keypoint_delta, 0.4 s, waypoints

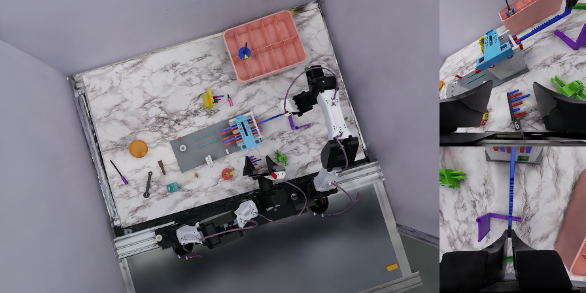R 304 1359 225, -48 84 -25, -43 2 90, 8. L 158 1386 22, -13 10 99, 93 36 8, 89. Camera 1462, 0 100 5, 100 0 0

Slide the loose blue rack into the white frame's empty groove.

R504502503496499506503499492 L500500500
